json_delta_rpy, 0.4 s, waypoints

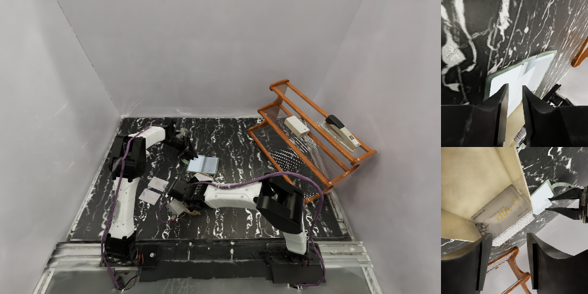R 254 65 77, 55 22 -81, 56 62 55, 46. L 447 99 24, 8 -71 -70, 13 -69 71, 16. Camera -110 -20 812, 62 -2 -79, -1 -100 1

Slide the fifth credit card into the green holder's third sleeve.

{"right": {"position": {"x": 0.0, "y": 0.0, "z": -0.1}, "grip": 0.50}, "left": {"position": {"x": 0.3, "y": 7.2, "z": 34.6}, "rotation": {"roll": -3.7, "pitch": -2.3, "yaw": -1.2}}}
